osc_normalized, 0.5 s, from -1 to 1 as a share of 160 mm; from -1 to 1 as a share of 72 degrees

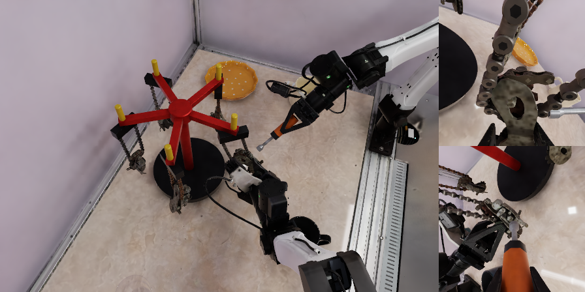R 291 -132 188, 48 61 -63, -1 -71 -70, 24. L 345 -23 119, 58 -77 -26, -50 -59 63, 35. Camera 242 413 885, 23 -50 -83, -91 -41 0

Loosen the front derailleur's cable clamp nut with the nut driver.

[0.054, 0.043, -0.023, 0.003, 0.004, 0.004, 1.00, 0.000, 0.000, 0.000, 0.000, 0.000, 0.000, 1.00]
